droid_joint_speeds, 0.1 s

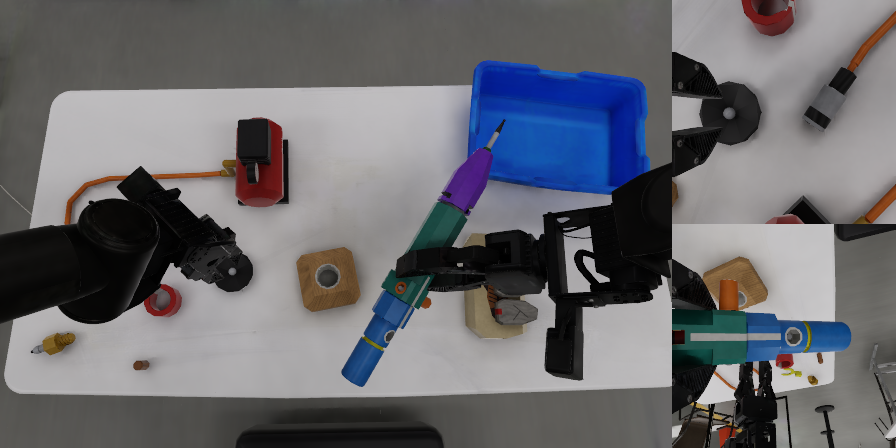R joints 56 -138 -23 -95 13 -42 -19, 403 -98 235, 1 80 -59, 19 58 79, 46. L joints 71 149 37 -96 -161 -6 42, 447 196 72, -1 0 -100, 72 -70 -1, 27. Camera 302 -1 849, 27 1 -96, 0 -100 -1

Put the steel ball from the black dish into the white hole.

[0.03, -0.19, 0.52, 0.32, -1.56, -0.48, 0.80, 0.66, 0.00, 0.00, 0.00, 0.00, 0.00, 0.01, 0.00, 0.75]
